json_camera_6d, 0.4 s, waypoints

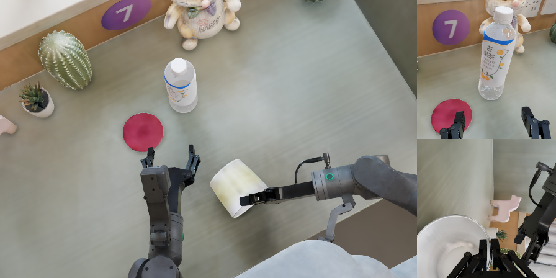R 70 123 1056, -96 20 20, -24 -16 -96, 5. L -72 25 1027, 1 -83 56, 99 -7 -13, 72. Camera 1149, 0 -24 -97
{"right": {"position": [0.070, 0.123, 1.056], "rotation": [0.162, 0.966, -0.201, -0.235, -0.160, -0.959], "gripper": 0.005}, "left": {"position": [-0.072, 0.025, 1.027], "rotation": [-0.149, -0.555, -0.818, 0.989, -0.075, -0.130], "gripper": 0.072}}

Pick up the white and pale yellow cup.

{"right": {"position": [0.070, 0.129, 1.060], "rotation": [0.190, 0.968, -0.165, -0.232, -0.119, -0.965], "gripper": 0.000}, "left": {"position": [-0.071, 0.025, 1.027], "rotation": [-0.148, -0.555, -0.819, 0.989, -0.074, -0.129], "gripper": 0.072}}
